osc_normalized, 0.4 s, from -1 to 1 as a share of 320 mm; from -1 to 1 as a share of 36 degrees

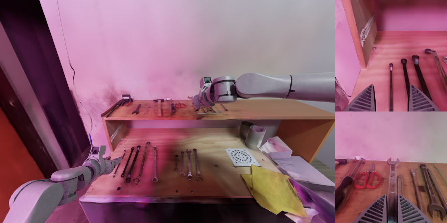R 744 -143 352, 88 6 -47, 7 -100 1, 16. L 569 328 84, 84 0 -54, -1 -100 0, 59. Base. Camera 48 18 611, 91 1 -41, 1 -100 -1

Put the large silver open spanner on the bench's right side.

[-0.085, 0.110, 0.032, 0.092, 0.060, 0.203, 1.00, 0.000, 0.000, 0.000, 0.000, 0.000, 0.000, 0.01, 0.000, 0.000, 0.000]
